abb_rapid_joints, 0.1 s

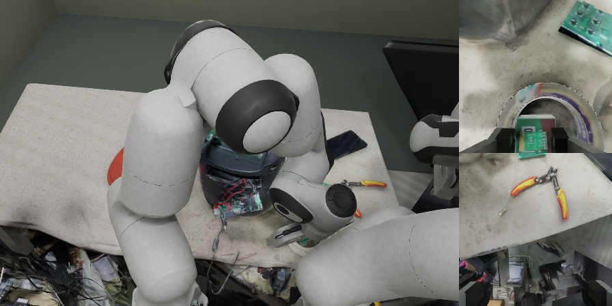R joints 36 -27 -79 -151 -41 138 -42, 324 -442 181, 0 0 -100, 98 -20 0, 77. L joints -56 15 0 -153 59 161 -96, 197 -129 48, 24 13 -96, 47 -88 0, 29. Camera -315 5 971, 64 8 -77, 12 -99 0
T_ROB_R: MoveAbsJ [36.3,-26.6,-79.1,-151.3,-41.3,137.8,-42.1], vmax, fine, tool0;
T_ROB_R: g_MoveTo 76.6;
T_ROB_L: MoveAbsJ [-55.7,15.2,-0.4,-153.2,58.6,161.3,-96.4], vmax, fine, tool0;
T_ROB_L: g_MoveTo 29.1;

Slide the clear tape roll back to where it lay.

T_ROB_R: g_MoveTo 78.0;
T_ROB_L: MoveAbsJ [-55.7,15.4,-0.4,-153.0,58.6,161.3,-96.4], vmax, fine, tool0;
T_ROB_L: g_MoveTo 37.3;
